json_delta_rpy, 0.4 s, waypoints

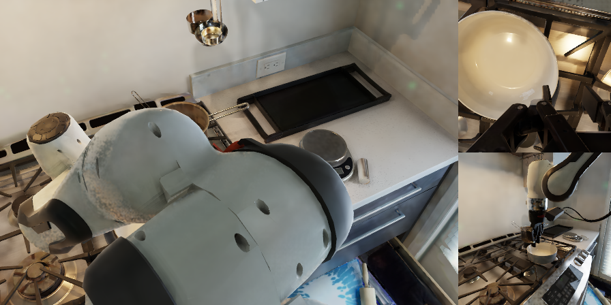R 440 327 184, 12 -3 -99, -58 81 -10, 41. Camera -48 67 955, 67 -1 -74, -2 -100 0

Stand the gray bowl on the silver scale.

{"arm": {"position": {"x": 15.3, "y": -0.6, "z": -69.6}, "rotation": {"roll": 0.0, "pitch": 0.1, "yaw": 0.0}}}
